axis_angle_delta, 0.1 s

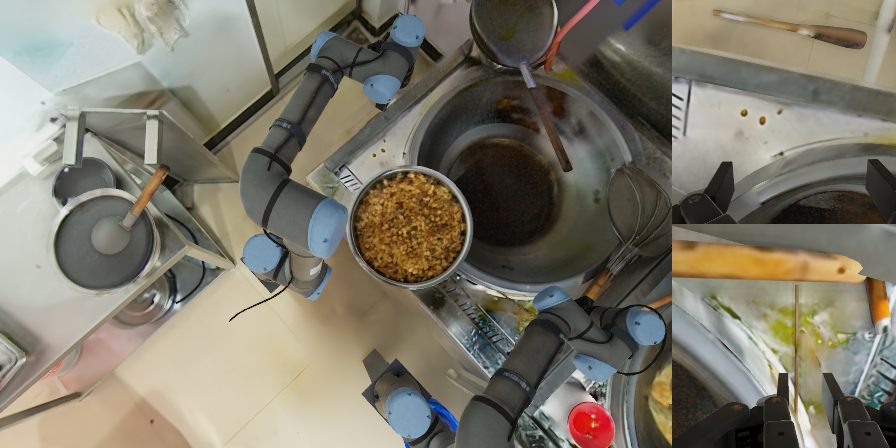R 513 -435 167, -1 7 -100, -98 -22 0, 24. L 595 371 267, 1 0 -100, 98 19 1, 87. Camera 60 48 1380, 13 14 -98, 73 -69 0

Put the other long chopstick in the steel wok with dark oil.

right position: 0.5 0.0 -8.4; rotation: 0.04 0.95 -0.31 0.2; gripper: 2.4
left position: 0.0 0.0 0.0; rotation: -0.33 0.94 -0.05 0.1; gripper: 8.8
